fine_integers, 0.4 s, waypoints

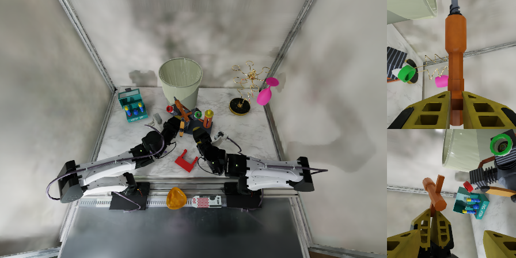R 185 -43 315, 90 41 -16, -6 -25 -97, 54. L 256 40 328, 89 -46 1, -12 -20 97, 9. Camera -172 -11 952, 51 -2 -86, 0 -100 2
18494,-4289,31549,-16368,8257,-9721,5429,25600,4027,32758,15080,6831,10340,877

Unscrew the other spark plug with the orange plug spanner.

18446,-4759,32391,-16014,8528,-9708,5538,24208,1083,30567,12695,8601,6241,0
